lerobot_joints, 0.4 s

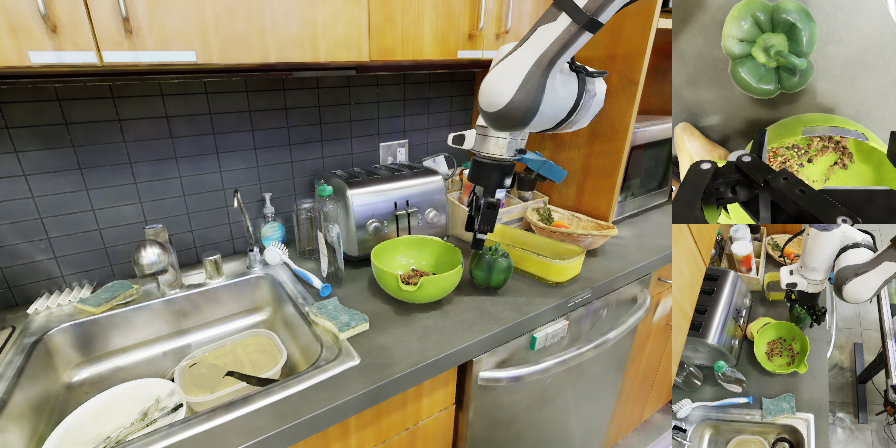R joints -4 -11 11 -152 15 148 -56, 437 65 124, 10 12 -99, -77 64 1, 87. Camera -4 573 403, 85 -41 -34, -45 -89 -6
{"j1.pos": -4.1, "j2.pos": -10.9, "j3.pos": 11.1, "j4.pos": -152.1, "j5.pos": 14.5, "j6.pos": 147.7, "j7.pos": -55.8, "grip.pos": 100}

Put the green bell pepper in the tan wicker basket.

{"j1.pos": -5.5, "j2.pos": -11.6, "j3.pos": 5.8, "j4.pos": -153.6, "j5.pos": 16.3, "j6.pos": 148.1, "j7.pos": -65.6, "grip.pos": 100}
